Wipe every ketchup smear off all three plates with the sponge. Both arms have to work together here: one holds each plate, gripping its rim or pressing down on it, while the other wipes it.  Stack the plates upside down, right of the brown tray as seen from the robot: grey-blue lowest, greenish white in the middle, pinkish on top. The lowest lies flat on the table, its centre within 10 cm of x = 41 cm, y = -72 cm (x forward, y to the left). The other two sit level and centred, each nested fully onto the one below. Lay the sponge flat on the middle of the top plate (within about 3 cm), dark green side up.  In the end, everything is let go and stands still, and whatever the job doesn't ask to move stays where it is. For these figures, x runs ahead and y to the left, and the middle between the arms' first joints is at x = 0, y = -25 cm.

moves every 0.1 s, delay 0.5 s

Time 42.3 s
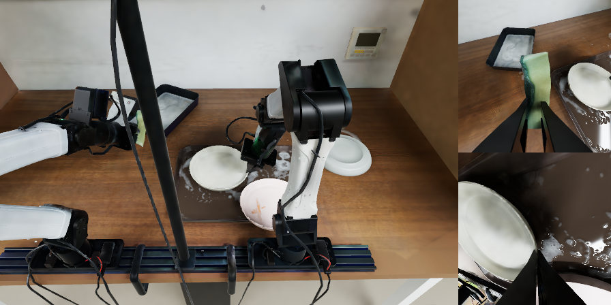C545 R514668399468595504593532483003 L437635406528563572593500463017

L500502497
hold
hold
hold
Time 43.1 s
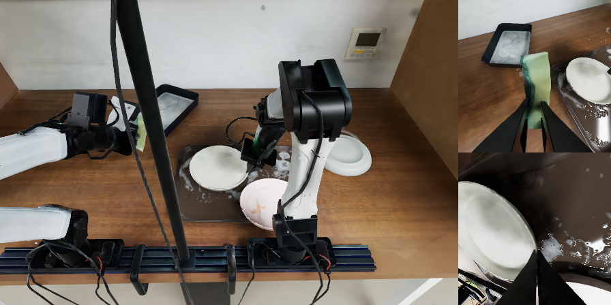C545 R515668399468595504593532483003 L437638403530565570592500461017

R507438540535494500498
R514429551543489496498
R521432550544486492498
R529440547542484484498
R535445544540484479498
R541449539537485472498
R545452535534486467498
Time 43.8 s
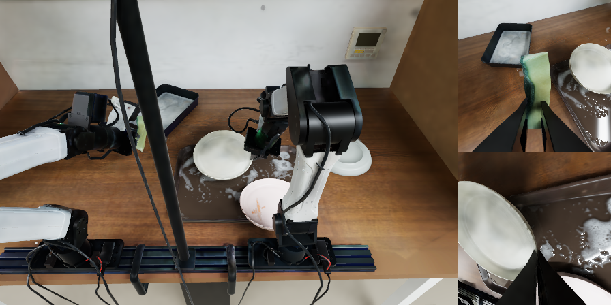C545 R519655410472590532595531495003 L437638403530565570592500461017

R549454529531488462498
R551456526528490459498
R554461520523494456498
R556466517520497454498
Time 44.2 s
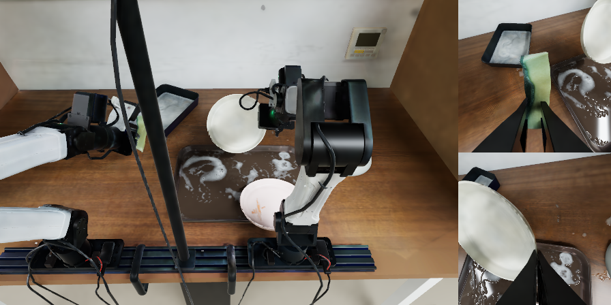C545 R532638428483571568598509515003 L437638403530565570592500461017

R558477510514500452498
R559483505509503452498
R559488498505506451498
R559489495504509451498
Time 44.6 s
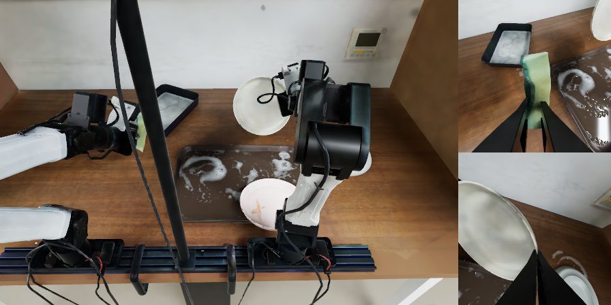C545 R552623439504545589592464514003 L437638403530565570592500461017

R557498487500512451498
R555506482496514452498
R546520478493515457498
R538529476492515462498
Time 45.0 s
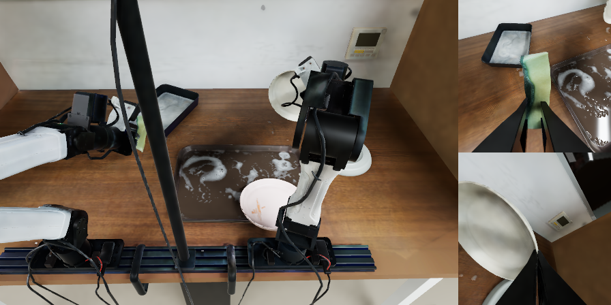C545 R574615443527519594564423497003 L437638403530565570592500461017

R519531483491509475498
R507528491492504486498
R498510498496500492498
R496499502499498495498
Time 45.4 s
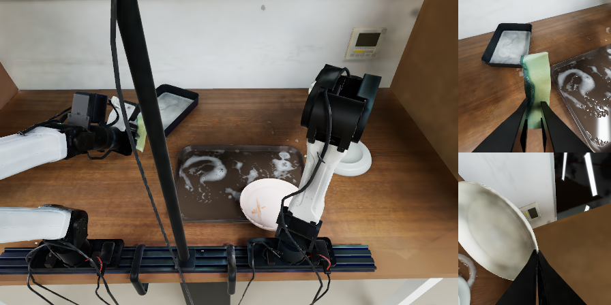C545 R595615437548494588517403484003 L437638403530565570592500461017

R496495502500498497498
R496495502501497498498
R495494503501497498498
R495494503502497498498
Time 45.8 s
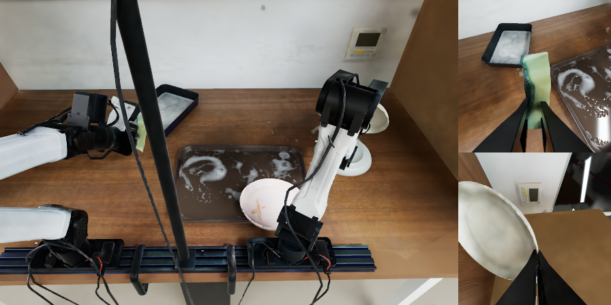C545 R601625432555491583496400491003 L437638403530565570592500461017

R495495503502497498498
R496497503501497499498
R496500503
R497500502
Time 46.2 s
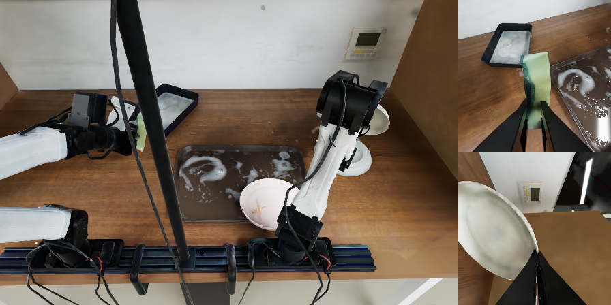C545 R602626432555491583495400493003 L437638403530565570592500461017

R498500502
hold
hold
hold
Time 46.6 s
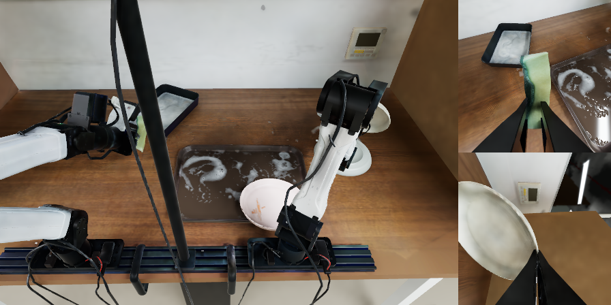C545 R601624432554489583493401491003 L437638403530565570592500461017

R500504499499500501498
R500508498497501502498
R499514495495501504498
R499518493494502505498
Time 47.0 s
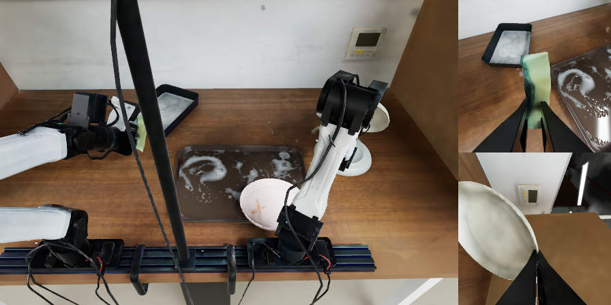C545 R601625432553489584494401491003 L437638403530565570592500461017

R498511492495501504514
R497503491496501503506
R494499488495501504512
R492493485496501503508
R489493479496501503518
R486498475495501504512
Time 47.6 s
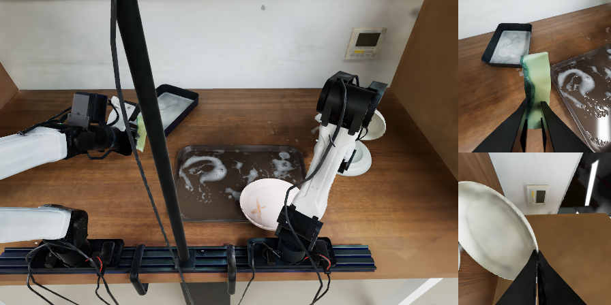C545 R600631431553499585499400500008 L437638403530565570592500461017

R484507473493501505512
R484512473492501506507
R486518475491501506506
R487520477491501506500
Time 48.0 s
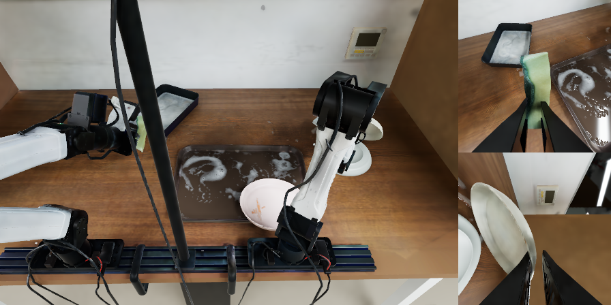C545 R597633427553509584504400508024 L437638403530565570592500461017

R489523480491501506500
R490526481490501507500
R492526484490501507500
R494525485491501506500
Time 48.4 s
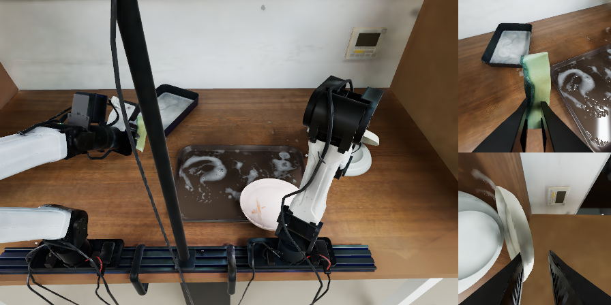C545 R591640418552524582512403520037 L437638403530565570592500461017

R496522487492501505500
R497524487490501506500
R495522484489501507500
R494516483489501507500
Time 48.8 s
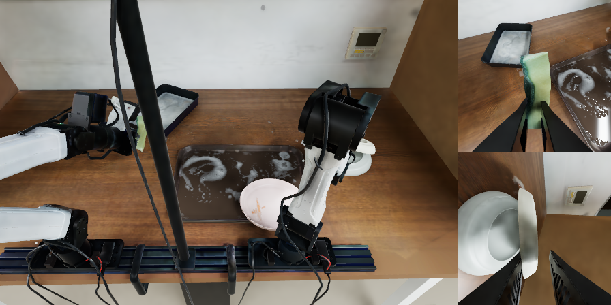C545 R587651411549540577521409534038 L437638403530565570592500461017

R494504485488501508510
R496494489487501508510
R505485503488501508518
R514480516488501508514
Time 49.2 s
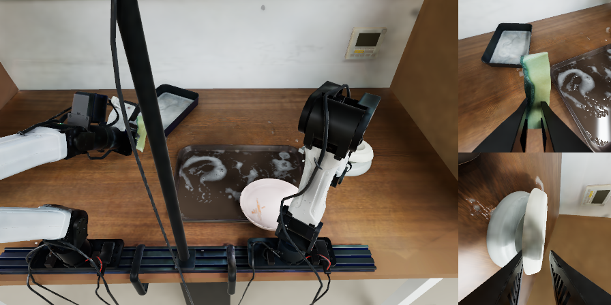C545 R585660407545554571528416546038 L437638403530565570592500461017

R518481522487501508520
R519487523485501509514
R512502513487501508507
R507513506492501505500
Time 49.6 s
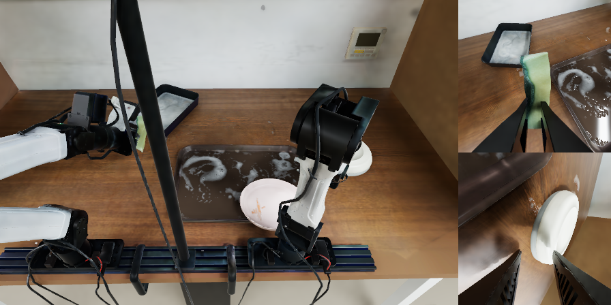C545 R580666399535576555540434564055 L437638403530565570592500461017

R501517498494501503500
R500516496494501503500
R501513497495501502500
R501515497495501502500
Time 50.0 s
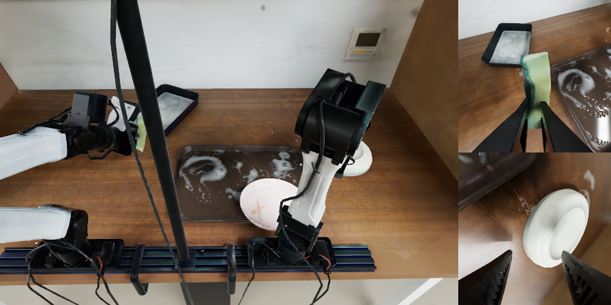C545 R584664404524589539548454575075 L437638403530565570592500461017

R499514495495501502500
R498514493495501503500
R494509487496501502500
R490505481497501501500
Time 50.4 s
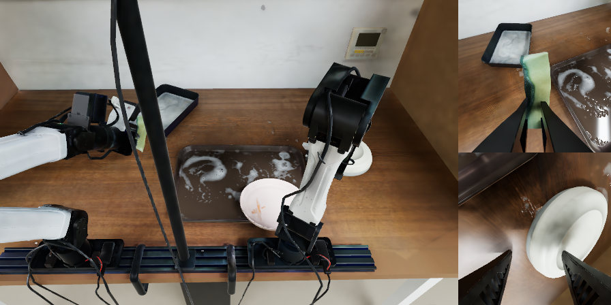C545 R584668404522591535549458577075 L437638403530565570592500461017

R487505477497501501500
R486506474497501501500
R487506477497501501500
R488506477497501501500
R491506481497501501500
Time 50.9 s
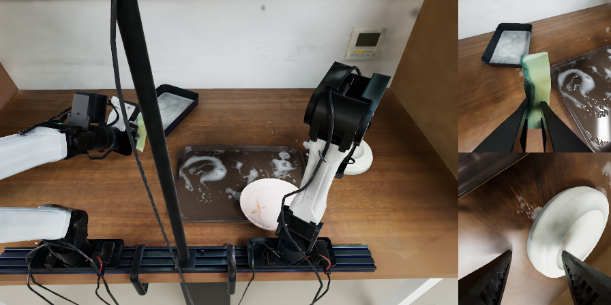C545 R583668403522591535549458577075 L437638403530565570592500461017

R494506486497501501500
R495490488497501501500
R495475488497501501500
R498459493
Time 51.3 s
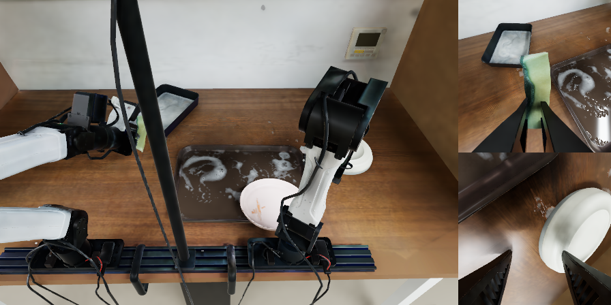C545 R580668399522591536548458577075 L437638403530565570592500461017

R506446505504501496500
R496434513503502501487
R482428516499503508487
R458452516491508516466
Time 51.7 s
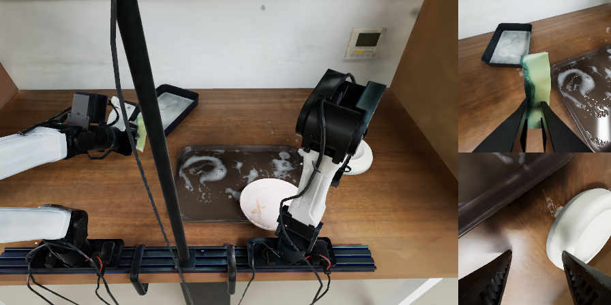C545 R576668393518594529550465579075 L437638403530565570592500461017

R439479515485512522473
R437516502476515523487
R445535494471516521500
R466532494477514513500
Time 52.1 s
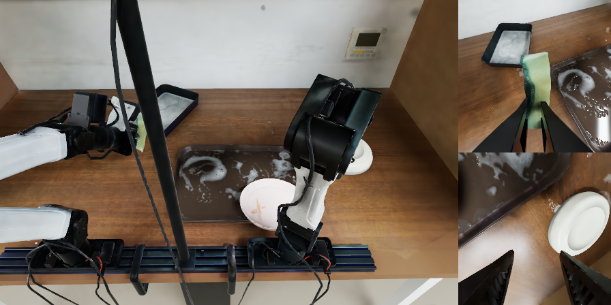C545 R571648393512597522552475582056 L437638403530565570592500461017

R481523497484510508500
R492508502493507503500
R496501505498504501500
R497497506
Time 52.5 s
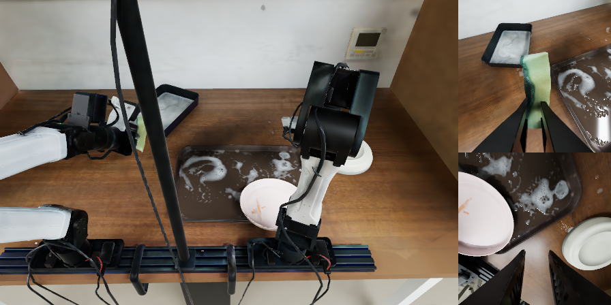C545 R554652392492600495560508580035 L437638403530565570592500461017

R498496506
R498496505
R498496505
R498497504
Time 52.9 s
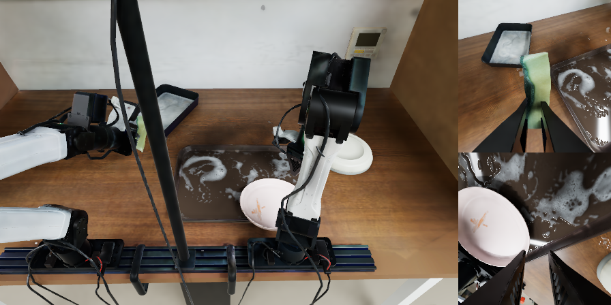C545 R549658389486597482565523572035 L437638403530565570592500461017

R499498502
hold
hold
hold
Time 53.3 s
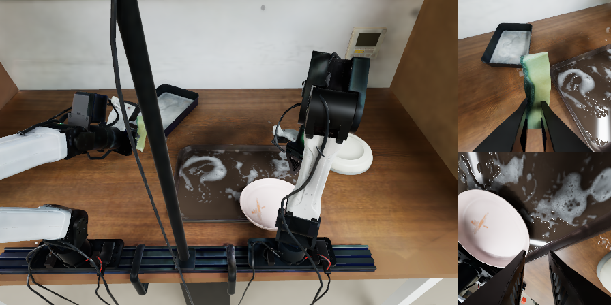C545 R549658390486597483566522572035 L437638403530565570592500461017

R499505498498500501500
R498510496495500502500
R497517492492500504500
R497521490490500504500
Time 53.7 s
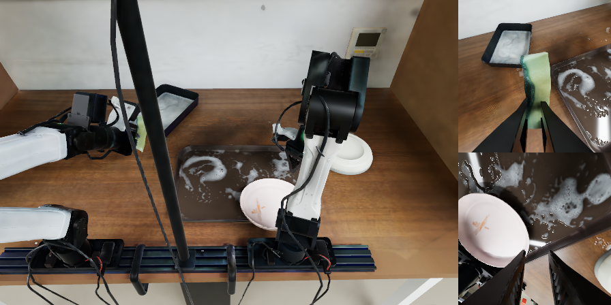C545 R549657391485597483566523572035 L437638403530565570592500461017

R497522489490500505500
R497521489490500504500
R498516491493499503500
R499511494495499502500
R500505497
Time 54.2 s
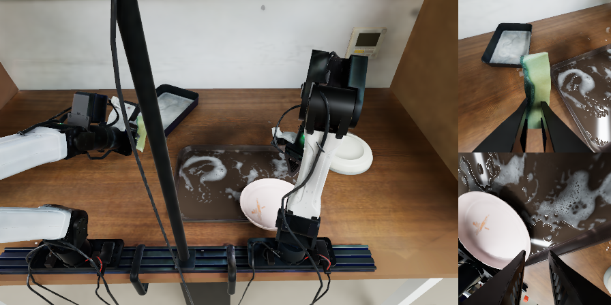C545 R548662389482595475565531569035 L437638403530565570592500461017

R501503499
R501501500501500501465
R501501499501500501465
R501501499501499501489
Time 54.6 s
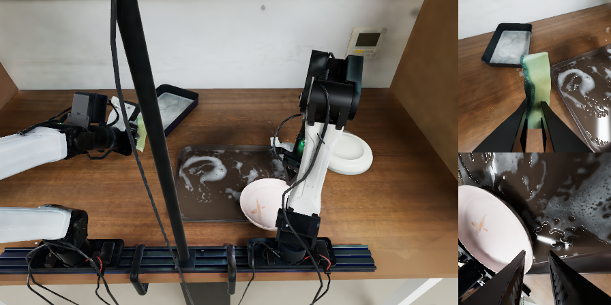C545 R547668386479591465564540566035 L437638403530565570592500461017

R501501499
R501501499
hold
hold
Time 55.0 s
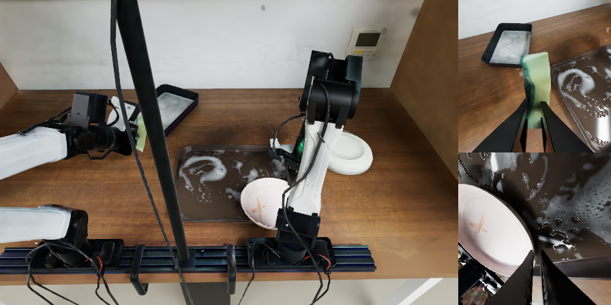C545 R546668386478591464564541565003 L437638403530565570592500461017

hold
R500494500
R499488501
R493478509501505499498
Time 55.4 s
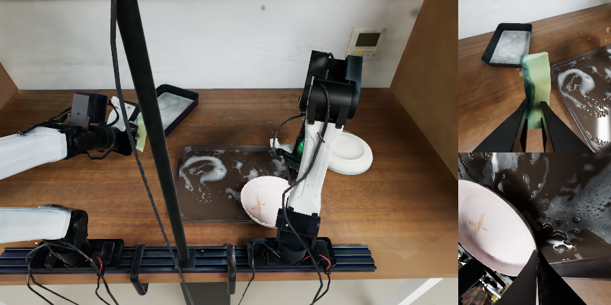C545 R546668386478591464563541566003 L437638403530565570592500461017

R486468518502510498498
R476472529505520497498 L509501502500502500490
R466479534507528496498 L519502504
R460485533506534497498 L540504509500505500490
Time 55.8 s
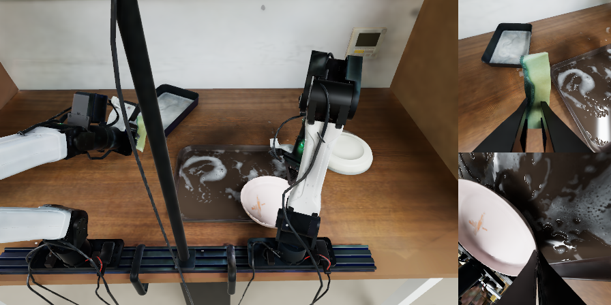C545 R546668385478591464562542566003 L437638403530565570592500461017

R458487533505537498498 L557504514501507499490
R458487531504539499498 L566501519502507499490
R457487529503540499498 L567498521503506498490
R461496520501537500498 L568498521503506498490
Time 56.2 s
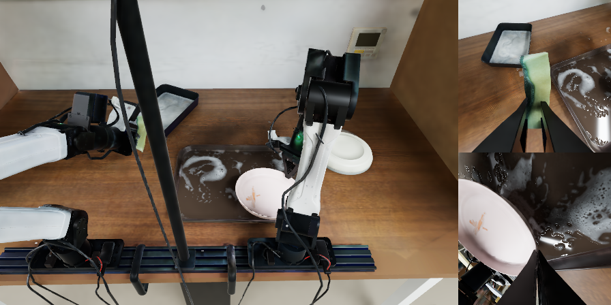C545 R541663391476592469570539560003 L439639404531565569591500460017

R466506511500534501498 L569499521502506499490
R478513498497525501498 L571500520502506499490
R487515490496516501498 L572499520503507498490
R493510491497510501498 L566507518503506498490
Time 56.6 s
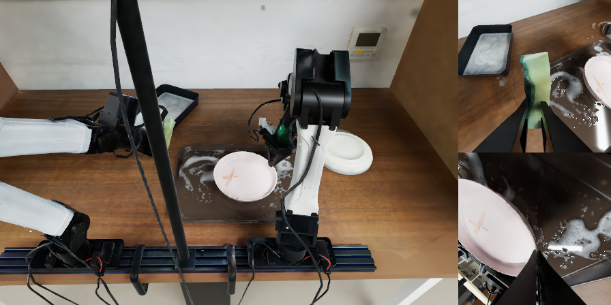C545 R529662402472595486587532538003 L460642407539565565586500449017

R495506492497506502498 L561514516503505498490
R497504493498504500498 L546523512
R498503494498503499498 L535526508
R500503494498503498498 L523520506
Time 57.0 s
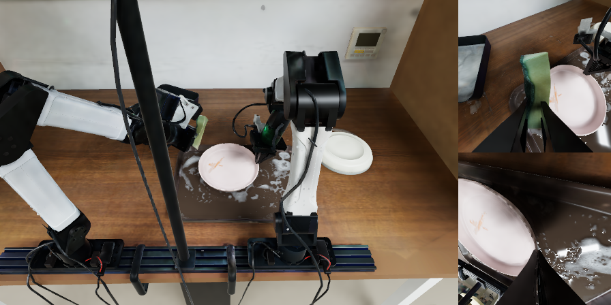C545 R522667405470595495594530517002 L482644414545565561581500441017

R500503494498502498498 L518513505
R500503494498502498498 L514503504
R500503494498502498498 L512498503
R500503494498501498498 L511497502
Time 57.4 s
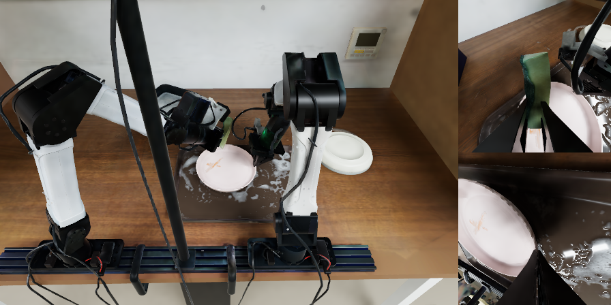C545 R520667405467594495593533513003 L497652418548563560578500437017

R500503495 L510497502
R500502495 L510497502
R500502495 L510498501
R500502496 L508499501
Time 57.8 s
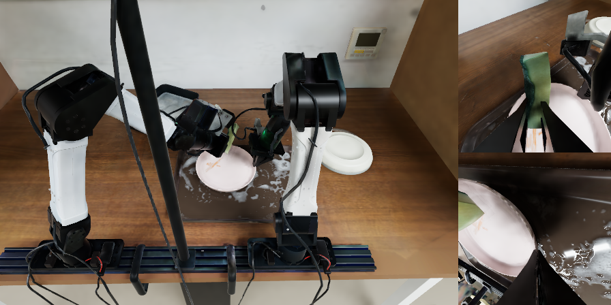C545 R520667404467594496593534512003 L499656419548564560578500438017

R501502497 L504500500
R501502497
R501502497
R501502497
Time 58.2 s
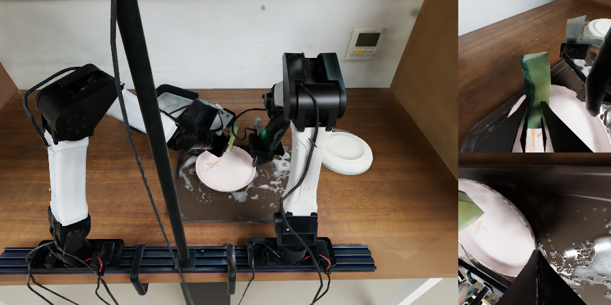C545 R520668404466594496593534511003 L501655419548563561578500438017

R501502497
R501502497
R501502497
R502502497
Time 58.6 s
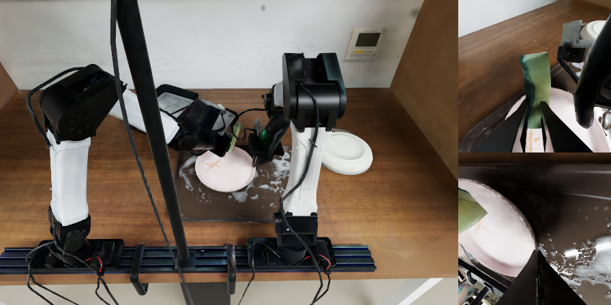C545 R519668404467594495593534511003 L502655419549562561578500438017

R502502497
R502502498
R502502498 L499504499
R502502498 L498509498
R502502498 L493520494
R502502498 L488531489
R502502498 L481537483496501504490
R502502498 L478537479495501505490
R502502498 L478527477496501504490
R502502498 L476525475496501504490
R502502498 L472523470495501505490
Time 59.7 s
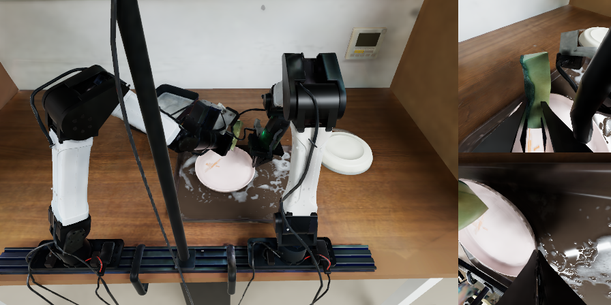C545 R519668404467594495593534511003 L503656420551558564578500438017

R502502499 L468522465495502506490
R503501499 L467521463494502506490
R503501499 L467521463494502507490
R503501499 L467521463494502507490
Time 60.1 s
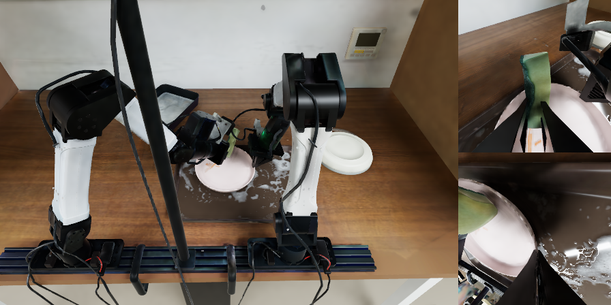C545 R519668404467594495593534511003 L500660417552557564578499438017

R503501500 L466521464495502507490
R503501500 L465522464495501507490
R503501500 L465522465495501507490
R504501500 L464521465494501507490
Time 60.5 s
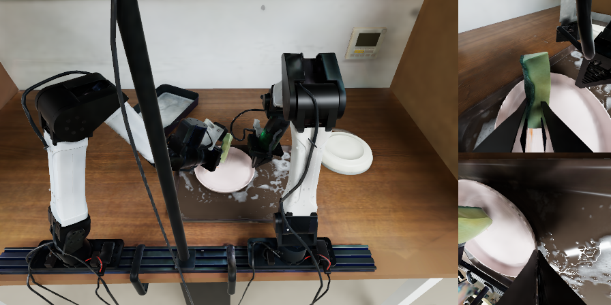C545 R519668403467594495594534511003 L494660410553556564578499437017

R504501500 L464520466494501507490
R504501500 L470521472495501507490
R504501500 L477521479495501507490
R503501500 L489507491495500507490
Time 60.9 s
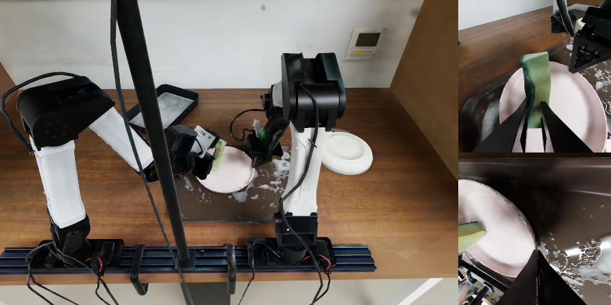C545 R519668403467594495594533512003 L489660402554556563577499436017

R502501500 L496492499495500507490
R502501500 L505480511496500505490
R502501500 L513471521
R502501500 L523474536502498498490
